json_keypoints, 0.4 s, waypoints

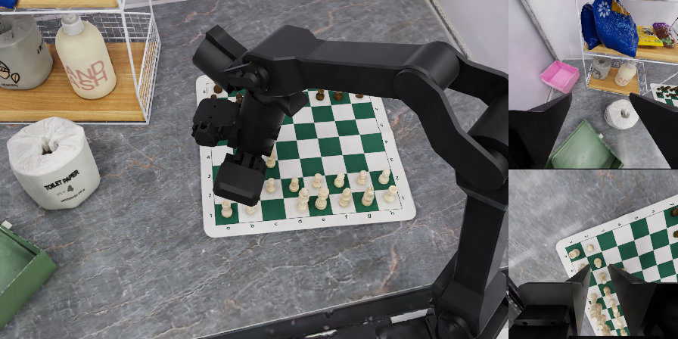R 291 -76 68, 8 16 -98, 89 -45 0, 28. L 354 306 293, 77 0 -64, 0 -100 0, 86. Camera -125 3 712, 53 -12 -84, -21 -98 1
{"right": {"points": [281.7, -95.6, 186.3, 269.5, -65.4, 68.3, 312.5, -87.1, 68.1]}, "left": {"points": [262.0, 305.2, 370.0, 354.2, 252.7, 292.9, 353.9, 358.7, 293.3]}}

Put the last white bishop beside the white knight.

{"right": {"points": [324.1, -148.3, 193.7, 311.7, -117.9, 75.8, 354.7, -139.3, 75.6]}, "left": {"points": [261.9, 305.3, 370.0, 354.1, 252.6, 293.0, 354.0, 358.6, 293.3]}}
